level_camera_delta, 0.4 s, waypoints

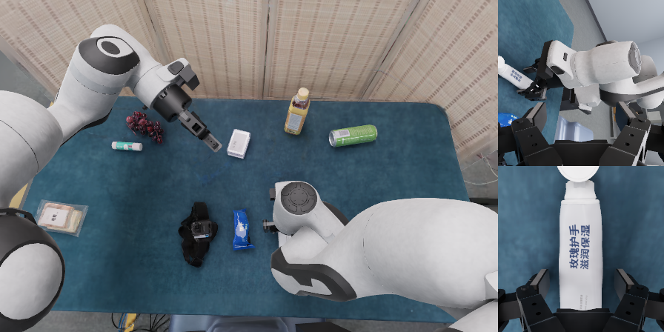R 107 856 153, 4 100 0, 100 -4 6, 66. L -75 579 288, 71 36 -61, 8 -89 -44, 70. Camera 880, 0 92 38, 100 0 0

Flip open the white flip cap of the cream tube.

R500395498500500500499 L500500500500500500499
